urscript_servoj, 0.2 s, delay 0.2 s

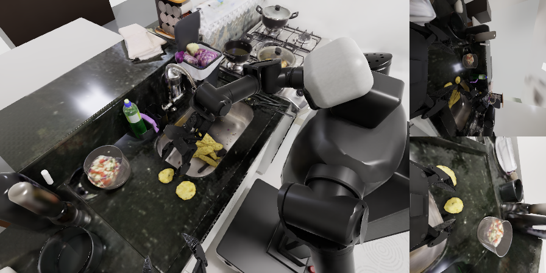R joints -70 -8 76 -84 -67 52 -3, 470 222 50, 24 64 -73, 94 -35 0, 84. L joints 28 8 78 -143 26 48 -78, 265 437 225, 88 -39 -27, -40 -92 1, 92. Camera 125 451 822, 33 -48 -81, -83 -56 -1
servoj([-1.2270, -0.1327, 1.3342, -1.4600, -1.1689, 0.9110, -0.0465]) # right
rq_move(24) # right
servoj([0.4870, 0.1347, 1.3668, -2.5044, 0.4613, 0.8461, -1.3585]) # left
rq_move(0) # left

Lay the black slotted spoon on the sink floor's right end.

servoj([-1.1954, -0.2834, 1.3043, -1.5999, -1.2740, 0.9355, -0.1356]) # right
rq_move(23) # right
